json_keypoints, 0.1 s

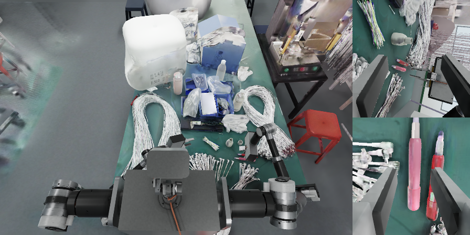R 375 -452 84, -1 -1 -100, 99 -12 -1, 25. L 414 -103 182, 42 -83 -36, 21 -30 93, 41. Camera -147 -21 1301, 55 0 -84, 1 -100 0
{"right": {"points": [375.5, -451.2, 204.3, 352.4, -449.4, 84.5, 396.8, -455.0, 84.2]}, "left": {"points": [363.3, -3.0, 225.1, 420.0, -112.1, 210.1, 407.0, -93.7, 152.9]}}

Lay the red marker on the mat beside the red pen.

{"right": {"points": [375.6, -452.3, 217.0, 354.0, -450.3, 97.0, 397.1, -455.8, 97.0]}, "left": {"points": [363.4, -3.0, 225.0, 420.1, -112.1, 210.1, 407.0, -93.7, 152.8]}}
